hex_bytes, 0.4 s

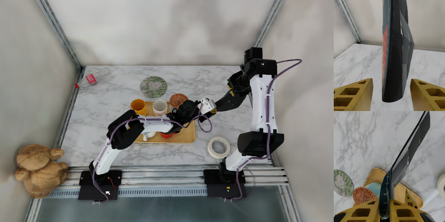R 299 662 514, -8 93 35, 46 35 -82, 8. L 236 778 501, 87 15 47, 44 21 -87, 37. Camera 951, 0 85 52, 100 0 0

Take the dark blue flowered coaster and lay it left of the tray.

7FF7FF805800800800FFF8017F3803800800800FFF
